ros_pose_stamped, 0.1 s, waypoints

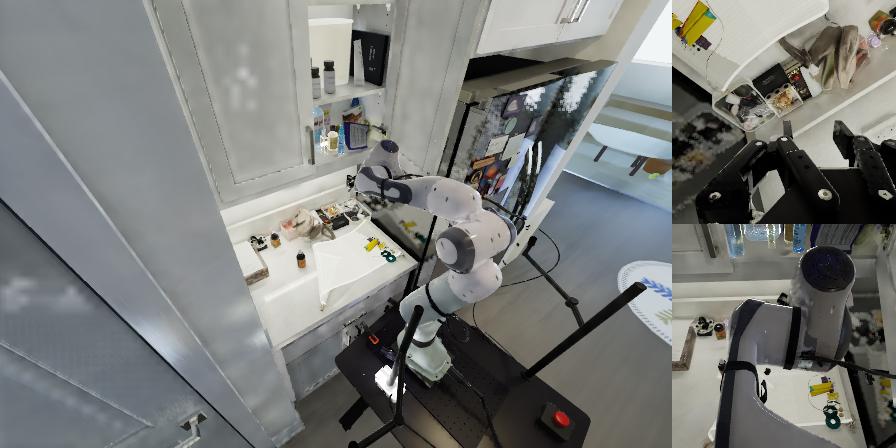R 553 -146 395, 52 -6 -85, 59 75 31, 46. Camera -170 600 1099, 56 -49 -66, -66 -75 0
pose: {position: {x: 0.5526, y: -0.1464, z: 0.3948}, orientation: {x: 0.347, y: 0.897, z: 0.070, w: 0.265}}
gripper: {position: 0.0457}

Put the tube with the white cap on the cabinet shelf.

pose: {position: {x: 0.5756, y: -0.1472, z: 0.3328}, orientation: {x: 0.420, y: 0.873, z: 0.091, w: 0.229}}
gripper: {position: 0.0451}
